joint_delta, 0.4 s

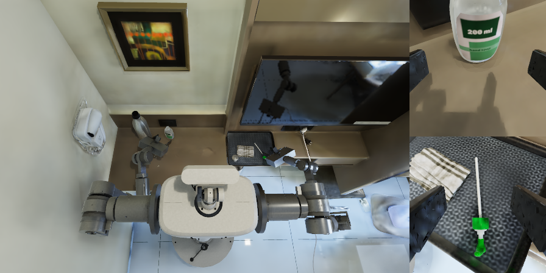R joints 97 -53 -93 -85 62 55 -37, 461 -444 48, 59 34 -73, 49 -87 -1, 60. L joints -84 -109 93 -112 -7 61 35, 542 271 84, 69 -34 -63, -44 -90 0, 94. Camera -139 33 1461, 45 -3 -89, -2 -100 2

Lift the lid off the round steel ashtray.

R592503474455400669612501 L464525563471586631397500
